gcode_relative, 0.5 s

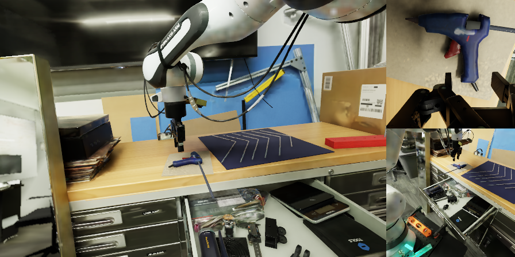R 717 201 76, -1 -1 -100, -100 6 1, 51. Camera 73 357 298, 92 -31 -23, -33 -94 -7

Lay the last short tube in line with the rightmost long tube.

G91 G1 X0.6 Y-0.8 Z0.0 A0.0 B0.0 C0.0 S50.7
